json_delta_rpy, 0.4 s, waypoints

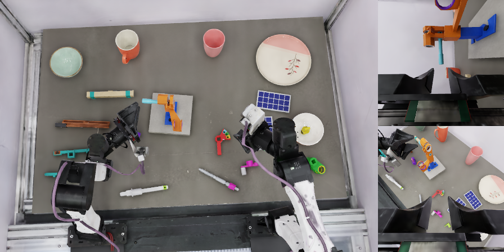R 285 -182 248, 62 61 -50, 70 -71 0, 43. L 402 147 143, 61 -80 -1, -1 1 -100, 39. Camera -14 -11 1441, 26 -1 -97, -5 -100 0

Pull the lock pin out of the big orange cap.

{"right": {"position": {"x": 0.1, "y": 0.0, "z": -0.1}, "grip": 0.51}, "left": {"position": {"x": 2.1, "y": -1.5, "z": 2.0}, "rotation": {"roll": -1.4, "pitch": -1.1, "yaw": 0.4}, "grip": 0.44}}
